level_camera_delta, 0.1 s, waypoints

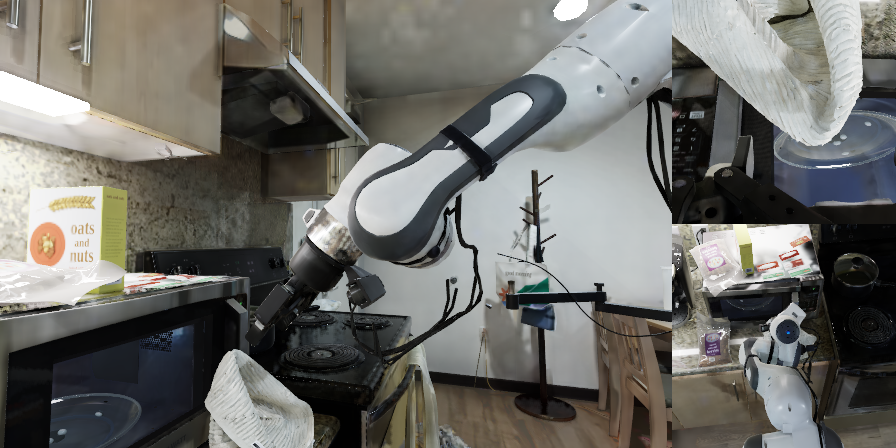R -109 145 563, -58 79 19, -31 -1 -95, 88. Camera 367, 0 -5 100, 100 0 0

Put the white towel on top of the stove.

R464526521500500500500
